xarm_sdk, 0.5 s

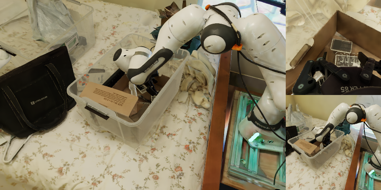R 531 -104 61, -51 -31 -80, -46 89 -5, 88. Camera 282 707 994, 25 -60 -76, -93 -38 -1
arm.set_servo_cartesian([530.7, -103.9, 61.0, -176.4, -36.4, -154.6])
arm.set_gripper_position(850)

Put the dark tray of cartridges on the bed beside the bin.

arm.set_servo_cartesian([526.9, -104.6, 64.3, -176.2, -36.3, -154.7])
